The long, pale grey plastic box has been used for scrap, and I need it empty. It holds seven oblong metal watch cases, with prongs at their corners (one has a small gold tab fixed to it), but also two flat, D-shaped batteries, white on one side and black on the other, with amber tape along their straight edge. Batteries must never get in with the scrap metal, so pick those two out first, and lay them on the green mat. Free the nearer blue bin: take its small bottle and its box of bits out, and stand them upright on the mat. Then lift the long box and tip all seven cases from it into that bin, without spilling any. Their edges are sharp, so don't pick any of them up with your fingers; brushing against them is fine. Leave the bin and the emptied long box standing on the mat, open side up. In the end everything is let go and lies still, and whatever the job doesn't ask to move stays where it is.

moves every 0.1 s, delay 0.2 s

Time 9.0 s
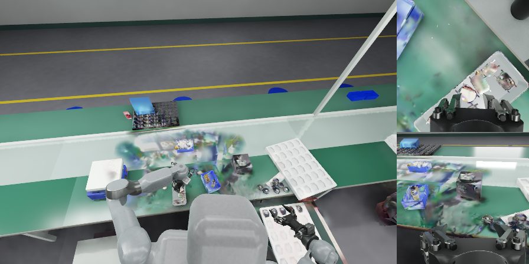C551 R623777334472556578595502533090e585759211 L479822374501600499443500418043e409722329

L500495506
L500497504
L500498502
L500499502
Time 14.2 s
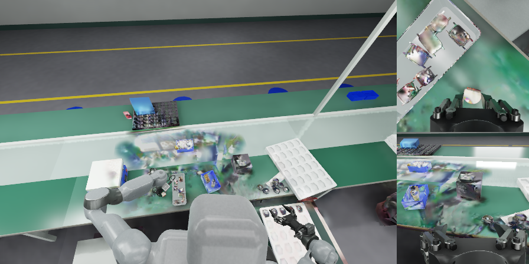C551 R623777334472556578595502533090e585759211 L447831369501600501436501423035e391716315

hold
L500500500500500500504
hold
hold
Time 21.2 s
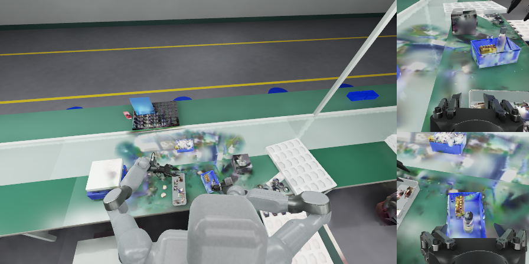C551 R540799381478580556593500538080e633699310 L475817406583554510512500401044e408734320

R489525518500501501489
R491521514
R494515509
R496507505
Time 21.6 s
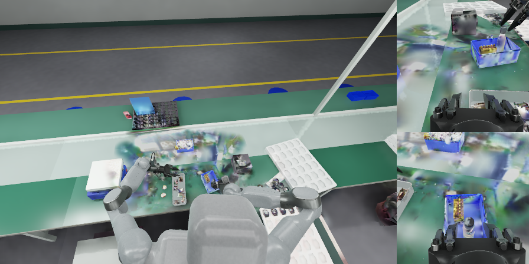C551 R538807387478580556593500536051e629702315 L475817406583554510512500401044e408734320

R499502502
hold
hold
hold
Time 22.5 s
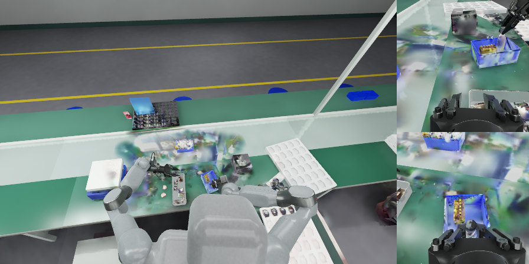C551 R536810388478580556593500536020e627704317 L475817406583554510512500401044e408734320

R500500500500500500491
R500500500500500500491
R500490500
R500479500
R502458506
R505443510
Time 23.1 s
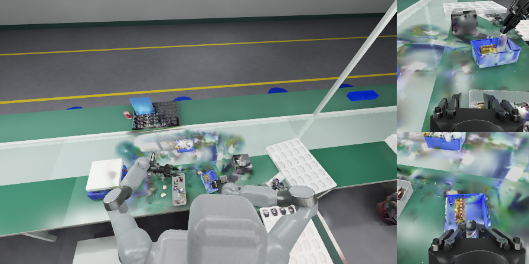C551 R536807387478580556593500536019e628702316 L475817406583554510512500401044e408734320

R518453532
R530472550
R541490560
R540497561
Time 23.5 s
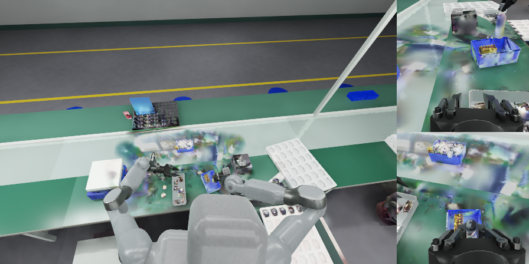C551 R539792394477580555593501538019e631696314 L475817406583554510512500401044e408734320

R531521546
R521540531
R509548509
R503543500
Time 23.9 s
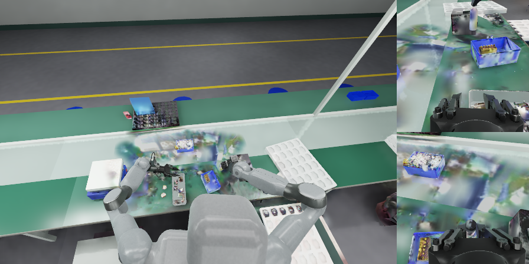C551 R552795415478579557593500536019e630695315 L475817406583554510512500401044e408734320

R499528498
R500519498
R500508500
R500503500
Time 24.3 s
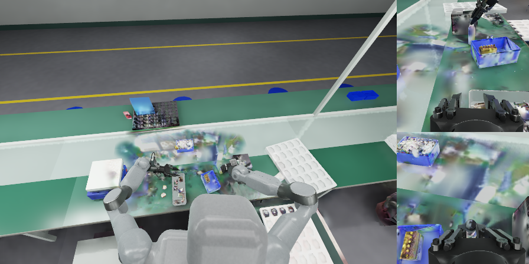C551 R554809416478580556593500536019e626701318 L475817406583554510512500401044e408734320

hold
hold
R500500500500500500521
R500499500500500500521
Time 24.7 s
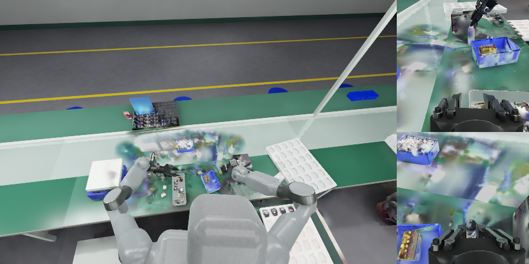C551 R554810416478580556593500536019e626701319 L475817406583554510512500401044e408734320

R500488500500500500516
R500476500500500500505
R482468491
R464468482501500500500
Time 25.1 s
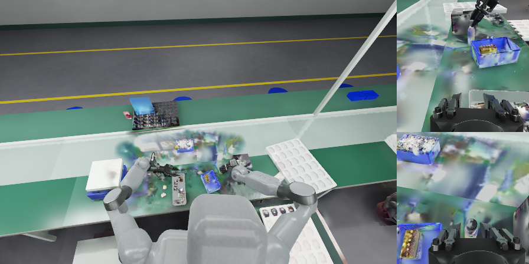C551 R553808416478580556593500536039e626701319 L475817406583554510512500401044e408734320

R443485469
R436500466501497501500
R444519468499497501500
R457529474
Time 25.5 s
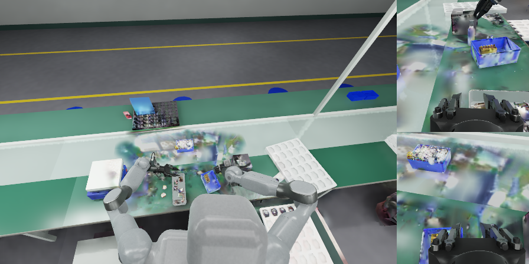C551 R540800409479579558594499535039e624699320 L475817406583554510512500401044e408734320

R478527486
R490523492
R499512499
R499504499
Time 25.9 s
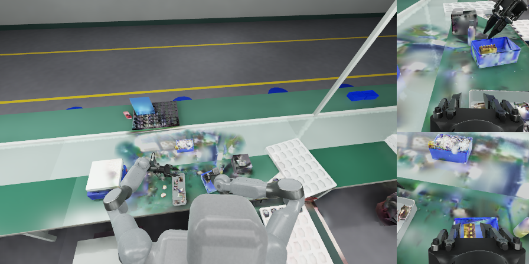C551 R525809400477579556593500537039e617705326 L475817406583554510512500401044e408734320

hold
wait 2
R501506500500499500500
R501513499500498500500
R503523498
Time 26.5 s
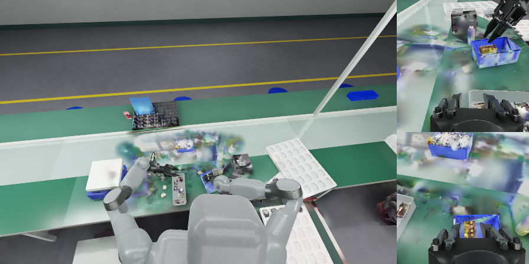C551 R525811400477580556593500537039e616707326 L475817406583554510512500401044e408734320

R502528498500499499500
R501523498
R500516498
R500507499
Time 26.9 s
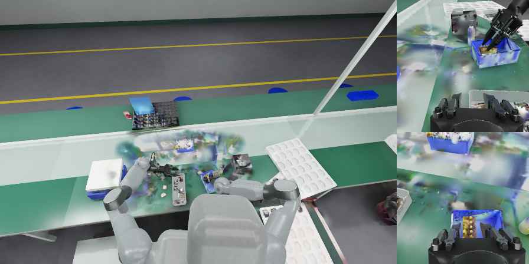C551 R526820400477580556592499539039e615710326 L475817406583554510512500401044e408734320

R500503499
hold
hold
hold
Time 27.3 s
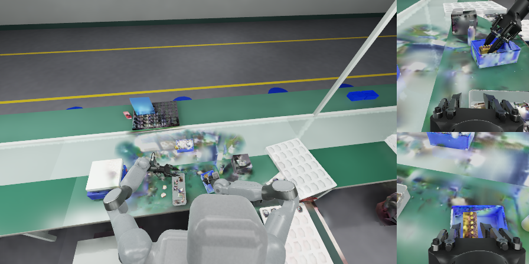C551 R525822400477580556592499539039e614712327 L475817406583554510512500401044e408734320

hold
R500500500500500500478
R500500500500500500478
R500500500500500500485
R500500500500500500492
R500500500500500500492
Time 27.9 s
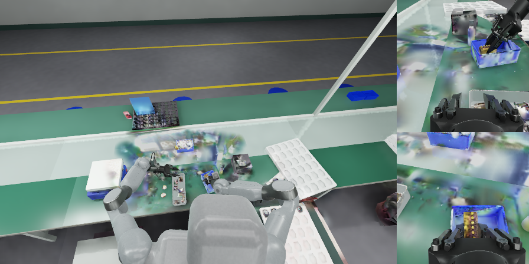C551 R525822400477580556592499539026e614711327 L475817406583554510512500401044e408734320

R500500500500500500492
R500489500
R500478500
R506456502
R511440502
R536453503
